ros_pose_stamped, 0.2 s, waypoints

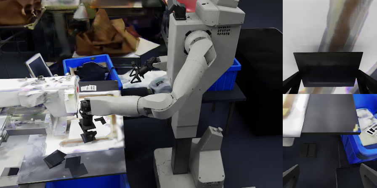R 370 -242 423, 80 1 -61, 1 -100 0, 89. L 667 346 414, 10 4 -99, -35 94 0, 81. Base. Head -8 55. Camera 481 1591 1540, -8 -82 -56, -99 10 0
right_pose: {position: {x: 0.3697, y: -0.2419, z: 0.4234}, orientation: {x: -0.896, y: -0.006, z: -0.444, w: 0.003}}
right_gripper: {position: 0.0890}
left_pose: {position: {x: 0.6666, y: 0.3458, z: 0.4136}, orientation: {x: -0.179, y: 0.982, z: 0.012, w: 0.055}}
left_gripper: {position: 0.0808}
base: {forward: 0.0000, left: 0.0000, turn_left: 0.000}
head: {pan: -0.140, tilt: 0.966}

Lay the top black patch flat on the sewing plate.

right_pose: {position: {x: 0.3699, y: -0.2419, z: 0.4234}, orientation: {x: -0.896, y: -0.007, z: -0.445, w: 0.004}}
left_pose: {position: {x: 0.6495, y: 0.3245, z: 0.4123}, orientation: {x: -0.155, y: 0.986, z: 0.009, w: 0.053}}
left_gripper: {position: 0.0710}
base: {forward: -0.0002, left: 0.0000, turn_left: 0.000}
head: {pan: -0.140, tilt: 0.969}
